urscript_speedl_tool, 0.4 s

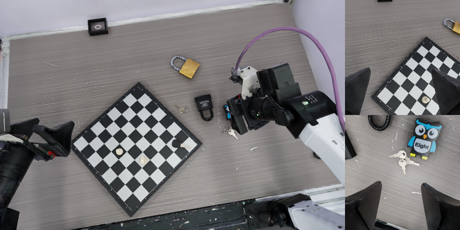R 205 642 162, -28 92 27, 86 12 49, 59. L -281 509 120, 15 32 94, 98 -17 -10, 87. Camera 755, 0 96 27, 100 0 0

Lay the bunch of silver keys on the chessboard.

speedl(in_tool([-0.034, -0.012, 0.056, -0.04, -0.38, -0.17]), a=5) # right
rq_move(84) # right
speedl(in_tool([0.000, 0.000, 0.000, 0.00, 0.00, 0.00]), a=5) # left
rq_move(0) # left
